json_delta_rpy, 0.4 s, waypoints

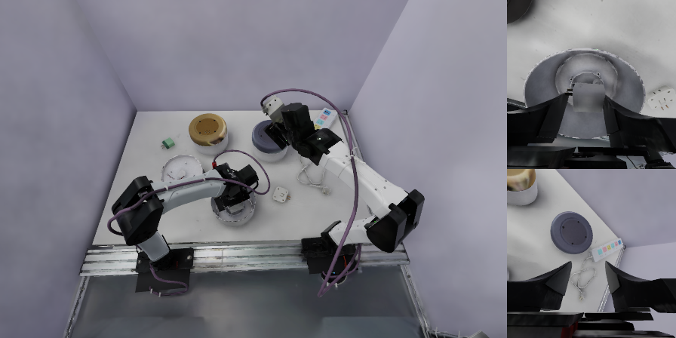R 364 -165 274, 85 11 -51, 41 -75 52, 71. L 187 51 57, 33 10 -94, 35 -94 2, 71. Camera -135 6 857, 51 -5 -86, -8 -100 2

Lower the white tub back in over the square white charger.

{"right": {"position": {"x": 0.1, "y": 0.2, "z": 0.2}, "grip": 0.81}, "left": {"position": {"x": -2.3, "y": 2.1, "z": -12.8}, "rotation": {"roll": 1.1, "pitch": 0.9, "yaw": 0.0}, "grip": 0.94}}
